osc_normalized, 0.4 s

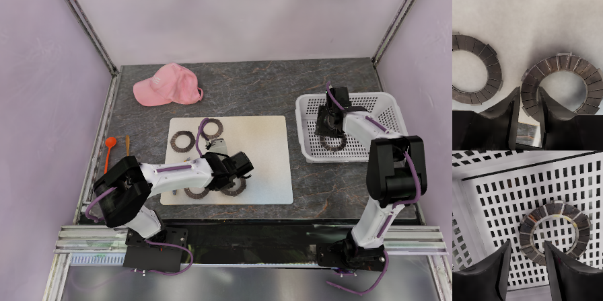R 417 -241 42, 49 -4 -87, -8 -100 0, 39. L 200 117 36, 46 17 -87, 29 -96 -3, 20. Camera -133 5 945, 44 10 -89, 11 -99 -6

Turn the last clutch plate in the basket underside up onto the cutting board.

[0.006, 0.006, -0.084, -0.001, 0.004, -0.001, 0.01, -0.002, 0.011, -0.060, 0.016, -0.007, -0.003, 1.00]
